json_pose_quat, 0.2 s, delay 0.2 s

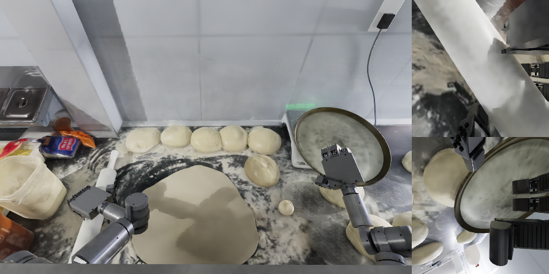R 499 -500 151, 32 -51 -80, -77 36 -53, 63, tips -60 -57 143, -76 -127 142, -53 -148 141, -6 -90 64. L 393 450 28, -2 -1 -100, 0 100 -1, 62, tips -60 75 135, -69 146 128, -44 165 129, -12 105 30. Base. Camera 59 0 803, 69 1 -73, 1 -100 -1
{"right": {"position": [0.499, -0.500, 0.151], "rotation": [0.012, -0.472, 0.824, -0.315], "gripper": 0.063, "thumb": [-0.060, -0.057, 0.143], "index": [-0.076, -0.127, 0.142], "middle": [-0.053, -0.148, 0.141], "ring": [-0.006, -0.090, 0.064]}, "left": {"position": [0.393, 0.450, 0.028], "rotation": [0.008, 0.000, -1.000, 0.003], "gripper": 0.062, "thumb": [-0.060, 0.075, 0.135], "index": [-0.069, 0.146, 0.128], "middle": [-0.044, 0.165, 0.129], "ring": [-0.012, 0.105, 0.030]}, "base": [0.000, 0.000, 0.000]}

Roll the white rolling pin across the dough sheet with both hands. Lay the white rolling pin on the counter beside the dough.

{"right": {"position": [0.499, -0.500, 0.152], "gripper": 0.066}, "left": {"position": [0.395, 0.451, 0.029], "rotation": [0.006, 0.000, -1.000, 0.002], "gripper": 0.084, "thumb": [-0.060, 0.068, 0.139], "index": [-0.074, 0.156, 0.130], "middle": [-0.054, 0.185, 0.130]}, "base": [0.000, 0.000, -0.001]}
